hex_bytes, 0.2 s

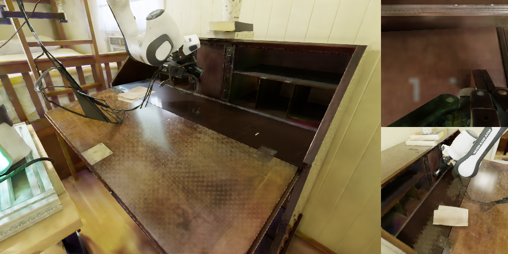R 36 223 881, 44 76 48, -73 -1 68, 0. Camera 286, 0 48 88, 100 0 0

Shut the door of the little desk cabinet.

7FB8057FE800800800FF9
